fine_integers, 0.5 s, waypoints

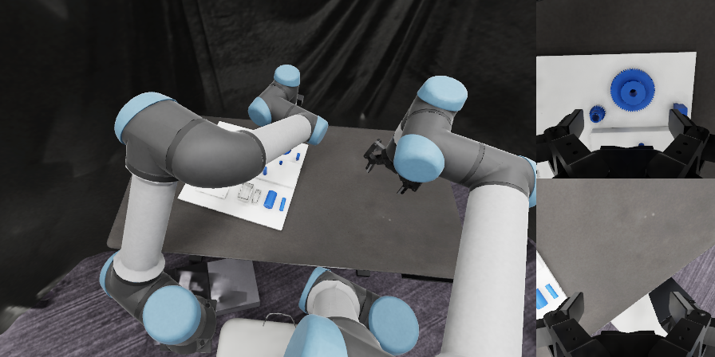R 330 -253 307, -2 1 -100, -66 -75 1, 85. L 634 5 84, 0 -1 -100, -29 -96 1, 85. Camera -87 49 963, 52 0 -85, 4 -100 3
32981,-25254,30667,-29375,11078,361,8497,63391,453,8406,31015,-4618,71,8500

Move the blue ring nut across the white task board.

32979,-25253,30664,-29375,11078,362,8497,64330,-1076,5276,31071,-4421,-1,8500
